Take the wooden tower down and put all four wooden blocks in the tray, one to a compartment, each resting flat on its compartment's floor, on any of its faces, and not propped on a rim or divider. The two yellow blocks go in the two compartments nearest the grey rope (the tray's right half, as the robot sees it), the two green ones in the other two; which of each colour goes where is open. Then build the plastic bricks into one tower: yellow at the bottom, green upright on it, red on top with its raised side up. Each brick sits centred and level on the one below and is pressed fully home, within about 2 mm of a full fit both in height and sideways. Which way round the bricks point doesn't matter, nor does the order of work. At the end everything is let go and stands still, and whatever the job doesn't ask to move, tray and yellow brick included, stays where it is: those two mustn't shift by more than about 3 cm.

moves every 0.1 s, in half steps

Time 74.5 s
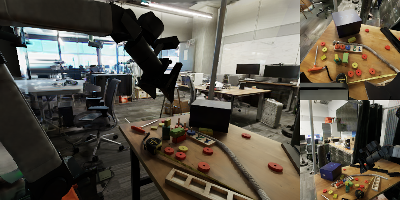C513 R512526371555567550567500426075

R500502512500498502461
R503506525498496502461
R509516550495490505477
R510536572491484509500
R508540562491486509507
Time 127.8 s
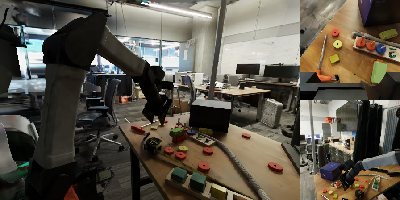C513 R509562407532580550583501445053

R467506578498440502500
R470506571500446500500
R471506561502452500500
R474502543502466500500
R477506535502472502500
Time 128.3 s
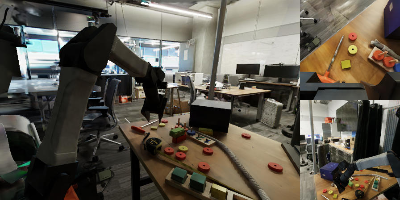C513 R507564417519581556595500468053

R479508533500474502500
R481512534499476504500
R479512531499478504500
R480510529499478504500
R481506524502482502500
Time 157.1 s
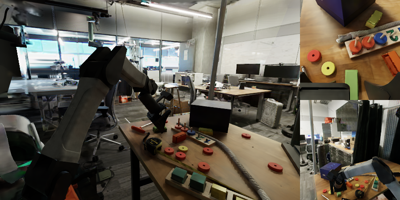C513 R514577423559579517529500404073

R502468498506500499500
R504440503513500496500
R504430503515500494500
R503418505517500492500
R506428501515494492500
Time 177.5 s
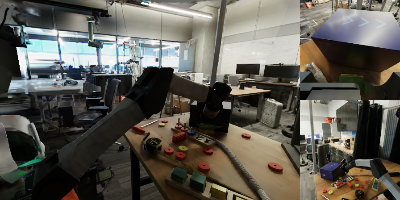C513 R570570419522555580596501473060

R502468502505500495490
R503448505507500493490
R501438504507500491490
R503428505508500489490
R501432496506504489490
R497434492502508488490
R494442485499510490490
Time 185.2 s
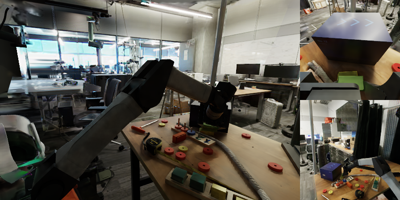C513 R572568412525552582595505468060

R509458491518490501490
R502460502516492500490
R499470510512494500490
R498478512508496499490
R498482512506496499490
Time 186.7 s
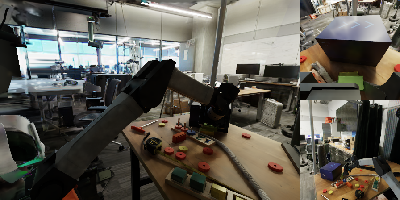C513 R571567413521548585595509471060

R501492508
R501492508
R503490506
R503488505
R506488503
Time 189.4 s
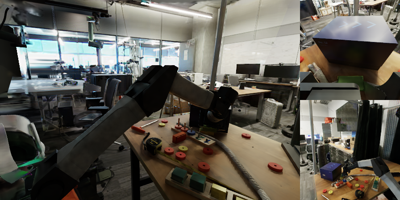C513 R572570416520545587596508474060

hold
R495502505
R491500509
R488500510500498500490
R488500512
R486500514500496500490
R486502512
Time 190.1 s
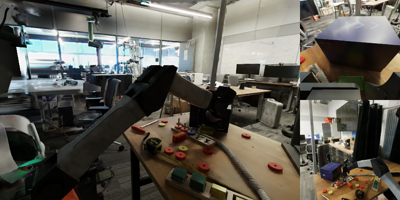C513 R570570418519545587596508475060

R488502512
R491502507
R493502505
R495502503
R495502503
R495502503
R496502501
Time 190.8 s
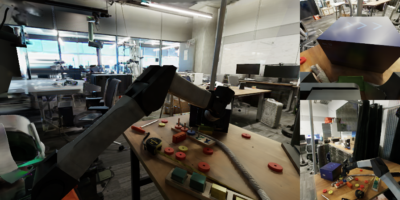C513 R569569419518545588597508476060

R496502501
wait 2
R501502496
R501502496
R501502496
R501502496
R501502496
R501502496
R501504496
R501502496
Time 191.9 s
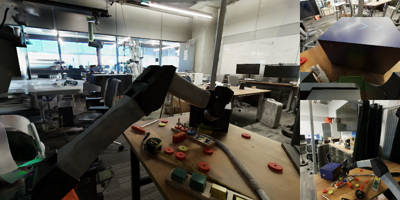C513 R569569420518544588597507476060

R499502496
R499502496
R499502496
R499502496
R499502496
R499502496
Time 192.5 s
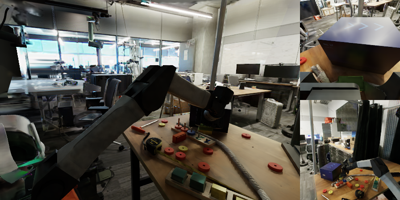C513 R569569420518544588597507476060

hold
hold
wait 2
R495508503
R490512511498498502490
R491536505492500501490
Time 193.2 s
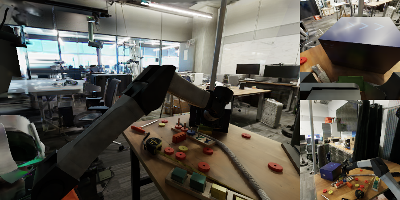C513 R569569420518544588597507476060

R494558501486504500490
R492568499480504499490
R490578499478504499490
R490576497475504503490
R490576497475504505490
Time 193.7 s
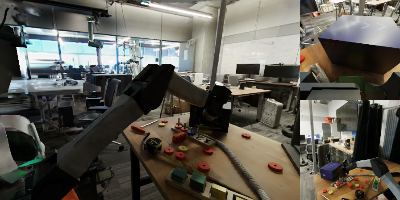C513 R568570420520547586597503476060

R492574499477504507490
R494574499479504507490
R496576499479502507490
R500574500481502507490
R500572502481500505490
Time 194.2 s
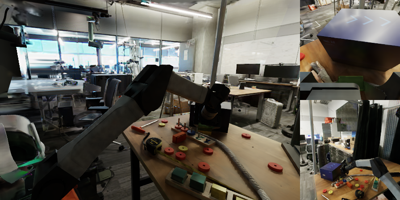C513 R567571419519554582597504475060

R500572502481500505490
R497588492481502507490
R496604483480504511490
R489614476481506518490
R482624469481506524490
R478624473477504517490
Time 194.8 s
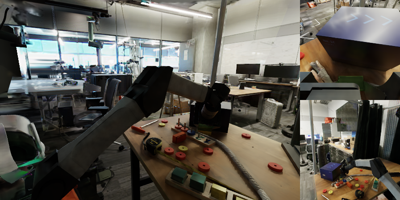C513 R567571419519556580597503475060

R473622478477502509490
R476622472478504513490
R480622469477506519490
R492580483486506514490
R503538496493502507490
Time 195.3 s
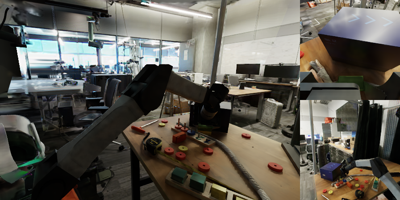C513 R567571419520555581597500476060

R506516501497502504490
R509496507502500498490
R511500508
R511502508
R511502508
R511500508
R511500508
R511500508
R511500508
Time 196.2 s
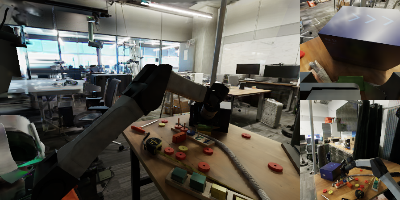C513 R567571419519556580597501476060

R509502505
R507502505
R506502503
R504502501
hold
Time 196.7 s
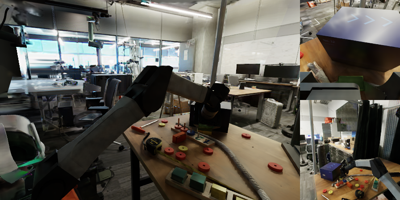C513 R568571420520556581597501476060

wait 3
R500482500502500498490
R498462500503500494490
R498454502505500495490
R500446502505500493490
R502450498505502493490
R505452497503506494490
R511460491503512496490
R514466488503516496490
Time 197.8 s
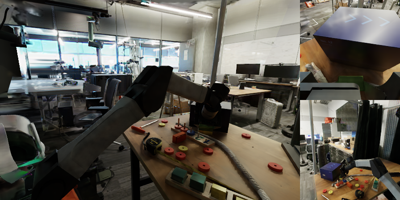C513 R569571419523555580596500473060

R512466490503514496490
R504474486500512500490
R502478486500510500490
R502482486498510500490
R498488486498508502490
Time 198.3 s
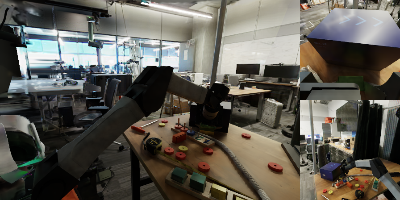C513 R571571420526555580595501468060

R496494485496508501490
R496496485496506501490
R496498485496506501490
R494500485495506503490
R494500485495504503490
R494500485495504503490
R494500485495504503490
R494500485495504503490
R494500485495504503490
R494500485495504503490
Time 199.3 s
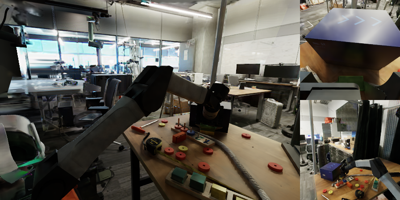C513 R571571419528555579594501466060

R493500489
R497498492
R499498496
hold
hold
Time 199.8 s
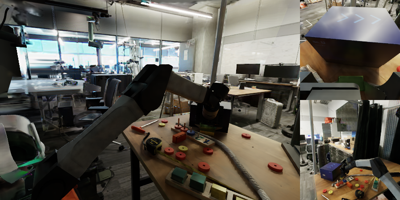C513 R570571418528556578594501465060

hold
R500498500500500500514
R500498500500500500514
R500498500502500500514
R505488505505498495500
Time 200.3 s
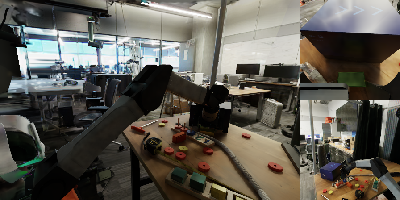C513 R569574416527559576593503464074

R509478509505498493500
R507478509505498493500
R507444511508496489500
R506410513510496483500
R507396511510496483500
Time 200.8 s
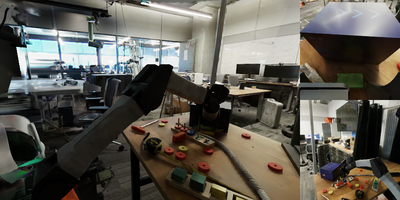C513 R570572417529558576593502464074

R505386511513498482500
R500404514512500488500
R492428515509502495500
R482452512505510511500
R477466507503518521500
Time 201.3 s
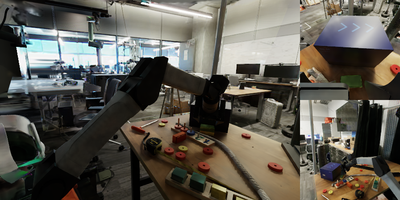C513 R569564416530557576592504461074

R477460505504526527500
R475454509506530527500
R472448512506530527500
R470446514506530527500
R469446516507530525500
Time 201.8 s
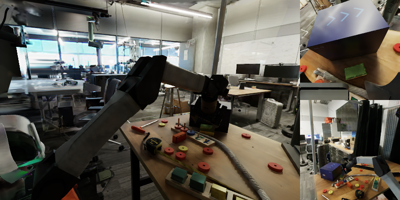C513 R564566413529566569579524443074

R469446516507532525500
R471446516505532523500
R473448516505532523500
R473448516505532521500
R473452516505532519500
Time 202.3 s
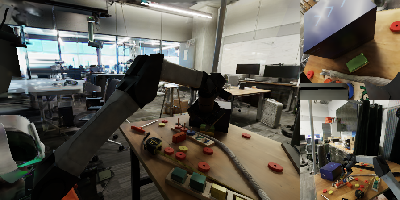C513 R558565411528574561559537428074

R474454514505532519500
R474454514503532519500
R474456513503530519500
R476458515504530517500
R478458515502530516500
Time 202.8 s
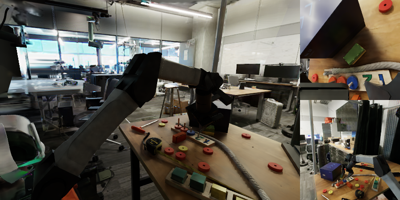C513 R553565409526581552535543417074

R476456515502532516500
R478458515502532514500
R478464515502532514500
R478464513500532514500
R480460513500532512500
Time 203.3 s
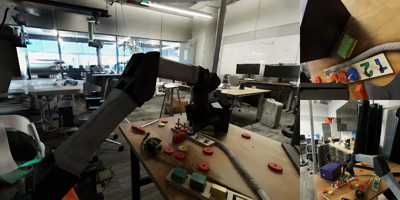C513 R548565407523587543510542410074

R482460514501534510500
R482464514500534512500
R480464511498536512500
R482464512499536510500
R482468510497538510500
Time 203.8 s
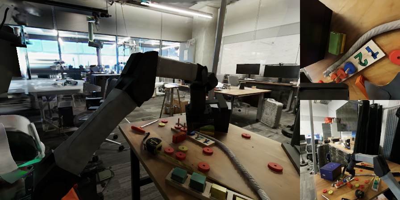C513 R544565405519592533483536408074

R481470507496538512500
R483468508497540510500
R485470508497542510500
R483474506493544509500
R483474506493544507500
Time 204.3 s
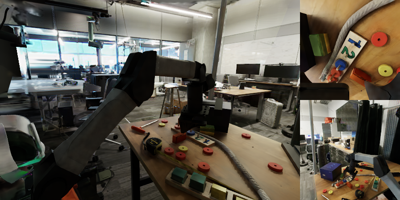C513 R539565402514597520456525414074

R487478506491546505500
R484482502491546507500
R486480500489548505500
R488482500490546503500
R495482505494534499500
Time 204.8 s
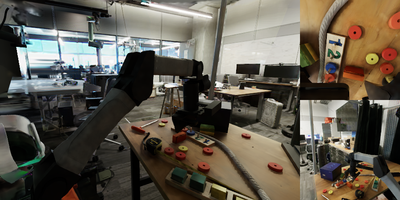C513 R535565398510599506431511429074

R497488510496526497500
R497492510496520497500
R493496507494518499500
R493496509496512499500
R496500514496508499500
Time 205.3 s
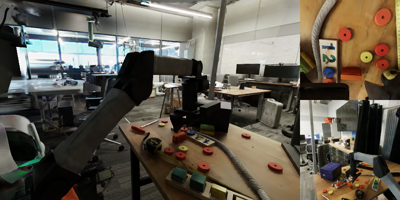C513 R535564396508600500422507438074

R496508516
R498512518
R494518517
R492518515
R492518515
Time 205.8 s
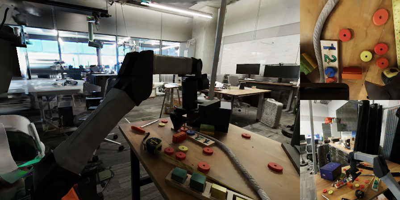C513 R535563397509600500420508440074

R492518515
R492518515
R494518513
R499514508
R504506503
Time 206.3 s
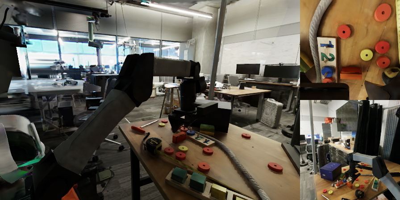C513 R534566398508600499421505439074

R506498501
R506492503
R504494501
R502496500
hold
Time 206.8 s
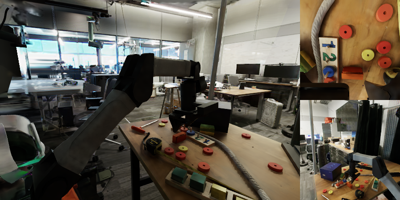C513 R534566399509600499421507439074

hold
R501512494497500504500
R503522492495500505500
R503522492495500503500
R501528490495500505500
R499526490495500505500
R497530490495500507500
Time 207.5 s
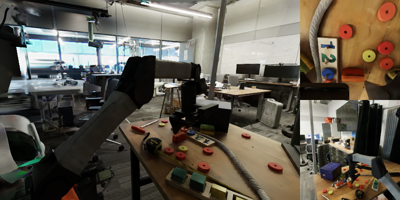C513 R535568399508600498421505439074

R495534489493500507500
R495536489493500507500
R495534489493500507500
R495532489493500507500
R495530489493500507500
